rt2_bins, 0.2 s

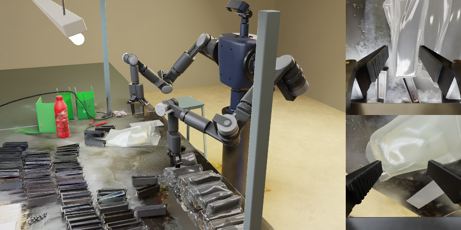R 441 -416 171, -7 2 -100, 64 -76 -6, 74. L 424 167 86, -4 0 -100, -4 100 0, 54. Camera 984 1681 956, -32 -88 -34, -94 34 0

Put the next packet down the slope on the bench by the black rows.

0 128 128 128 128 128 128 3 128 129 128 128 128 128 107
